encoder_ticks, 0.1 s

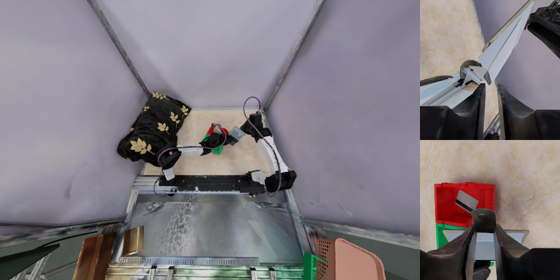R joints 10 68 68 -40 6 43, 333 -239 256, 76 4 -65, -37 -80 -48, 20. L joints -58 104 62 31 -6 -63, 277 -166 201, 60 -77 -20, -26 -43 86, 13. Camera -165 -26 972, 49 3 -87, 0 -100 -4
2162,2818,2819,1591,2115,2539,20,1383,3235,2752,2401,1976,1333,13

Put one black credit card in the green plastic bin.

2162,2818,2819,1591,2115,2539,9,1385,3240,2763,2394,1978,1334,14
